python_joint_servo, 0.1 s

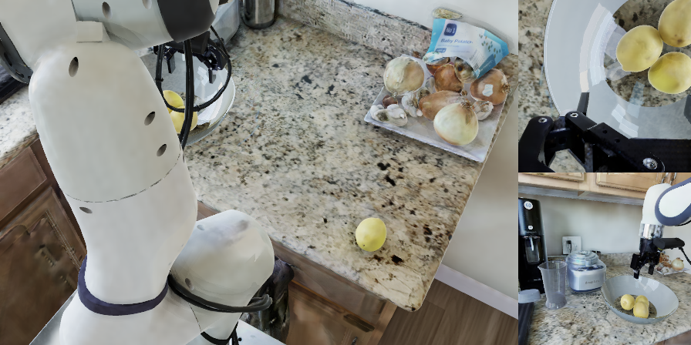R joints 67 13 -35 -120 11 131 15, 475 319 142, -2 2 -100, -19 98 2, 88. Camera -168 -206 846, 54 31 -78, 49 -87 0
arm.servo_j([1.167, 0.223, -0.603, -2.095, 0.196, 2.289, 0.257])
arm.gripper.move(0.088)

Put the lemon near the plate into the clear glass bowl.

arm.servo_j([1.175, 0.122, -0.646, -2.226, 0.102, 2.341, 0.278])
